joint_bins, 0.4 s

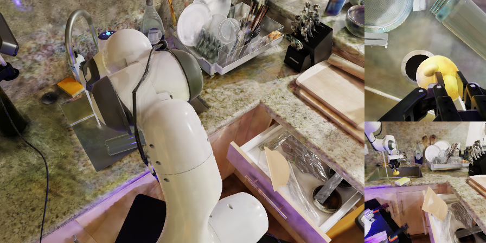R joints 49 36 -5 -98 4 135 -38, 481 471 166, 0 -1 -100, -98 19 0, 23. Camera -158 12 1023, 58 19 -79, 31 -95 0

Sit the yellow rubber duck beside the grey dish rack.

118 105 124 125 128 109 137 0
